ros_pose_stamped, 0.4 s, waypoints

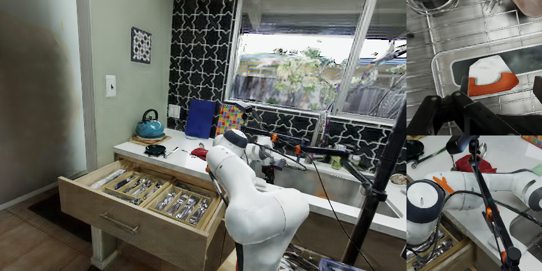R 685 177 122, 7 -31 -95, -100 -9 -5, 77. Camera -484 -111 747, 77 57 -28, 62 -78 11
pose: {position: {x: 0.6850, y: 0.1768, z: 0.1224}, orientation: {x: 0.725, y: -0.670, z: 0.133, w: 0.089}}
gripper: {position: 0.0773}

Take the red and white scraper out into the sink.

pose: {position: {x: 0.6937, y: 0.1769, z: 0.1221}, orientation: {x: 0.790, y: -0.591, z: 0.132, w: 0.100}}
gripper: {position: 0.0875}
